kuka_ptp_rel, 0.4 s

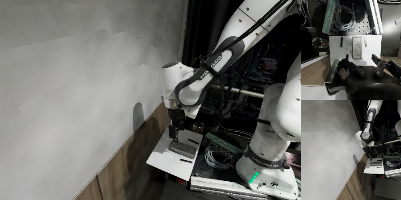R joints 6 -8 -2 -157 0 138 3, 335 31 146, -21 1 -98, -1 100 2, 88. Camera 192 615 717, 38 -75 -54, -89 -45 0

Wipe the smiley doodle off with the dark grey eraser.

PTP_REL {A1 -0.11, A2 -0.05, A3 0.04, A4 -0.05, A5 -0.04, A6 0.04, A7 -0.06}
GRIP(89.0)
